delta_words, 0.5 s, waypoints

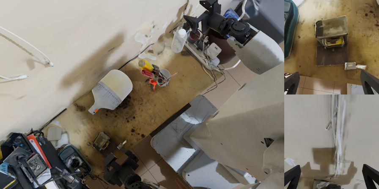R 209 792 505, -65 36 67, 72 0 69, 89. L -108 895 -83, -50 74 44, 69 3 73, 88. Camera 970, 0 98 20, 100 0 0

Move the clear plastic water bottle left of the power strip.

R right 42 near 63 tipnear 1 ccw 3 tipright 1 close 15 L open 2
